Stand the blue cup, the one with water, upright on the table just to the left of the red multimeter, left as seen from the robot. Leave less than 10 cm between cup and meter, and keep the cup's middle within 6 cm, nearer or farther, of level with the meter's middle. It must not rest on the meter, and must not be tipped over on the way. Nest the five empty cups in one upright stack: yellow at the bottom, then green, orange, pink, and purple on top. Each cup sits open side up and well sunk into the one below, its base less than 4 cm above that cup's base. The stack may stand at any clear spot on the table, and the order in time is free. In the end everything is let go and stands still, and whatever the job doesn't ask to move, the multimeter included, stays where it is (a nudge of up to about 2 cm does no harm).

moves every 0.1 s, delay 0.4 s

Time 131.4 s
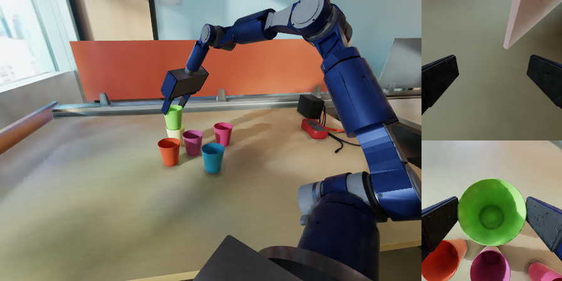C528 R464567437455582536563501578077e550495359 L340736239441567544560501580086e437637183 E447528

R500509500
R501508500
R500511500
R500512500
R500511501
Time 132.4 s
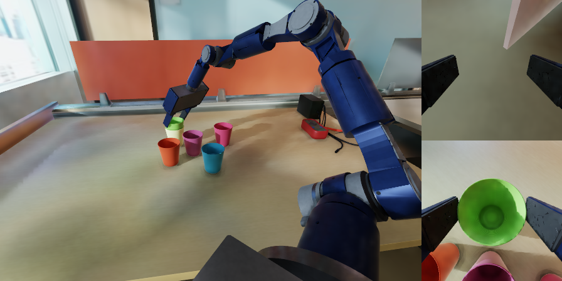C528 R464579437455582535563501577077e550497361 L340736239441567544560501580086e437637183 E447528

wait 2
R503495497
R506490495
R506488495
R506488495
R507488495
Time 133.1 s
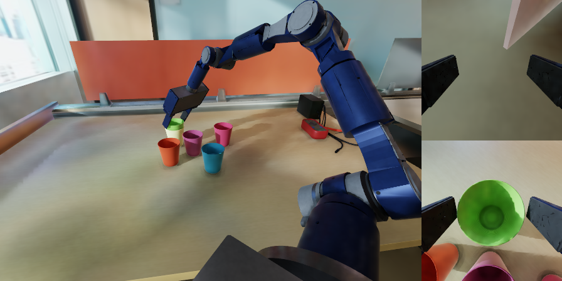C528 R464579436455582535563501578085e550497361 L340736239441567544560501580086e437637183 E447528

R507489495
R505490495
R502495498
R501499500
hold
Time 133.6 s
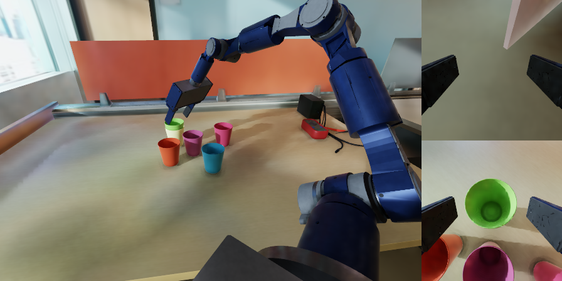C528 R468573434455582535563501578085e554494358 L340736239441567544560501580086e437637183 E447528

hold
R497499494e499497496
R492499479500501500500e497491487
R488500461499503500500e495484475
R489501450499505500500e494480464
R495504445500506500500e494479456
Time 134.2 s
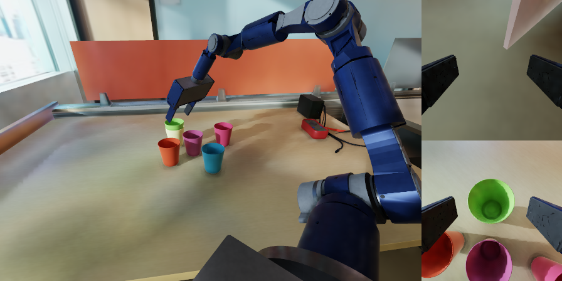C528 R469572432456582535563501577085e555492354 L340736239441567544560501580086e437637183 E447528

R503506447501507499500e496481453
R509507456501507499500e497485456
R510506468502506500500e498490464
R508504482501505501500e500494477
R504501493e500498491
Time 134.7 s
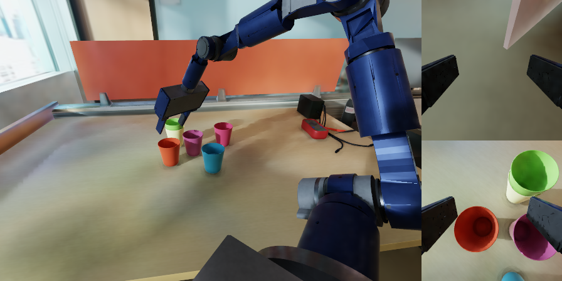C528 R465574406460583539571502570085e552485340 L340736239441567544560501580086e437637183 E447528

hold
hold
hold
hold
R498503503
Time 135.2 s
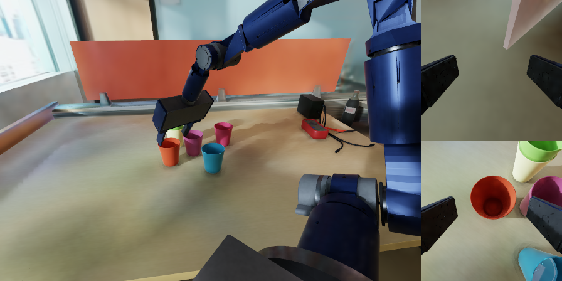C528 R469576397462582542576501566085e552481328 L340736239441567544560501580086e437637183 E447528

R497507505
R497508505
R497507505
R498505504
R498504503
R497504503
R498505503
